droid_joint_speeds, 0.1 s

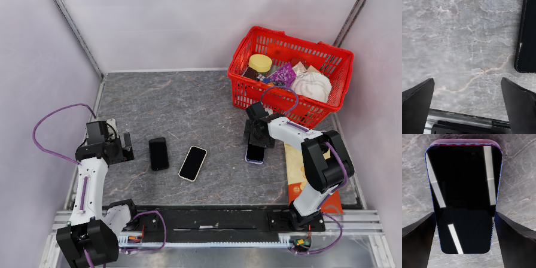R joints 23 99 59 -34 13 32, 309 -190 37, 34 -8 -94, -19 -98 2, 72. L joints 12 57 45 -48 0 0, 215 353 126, 49 11 -87, 21 -98 0, 81. Camera -155 11 968, 49 3 -87, 1 -100 -3

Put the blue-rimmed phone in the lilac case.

[0.00, -0.01, 0.01, 0.00, -0.01, -0.05, 0.00, 0.00, 0.00, 0.00, 0.00, 0.00, 0.00, 0.00]
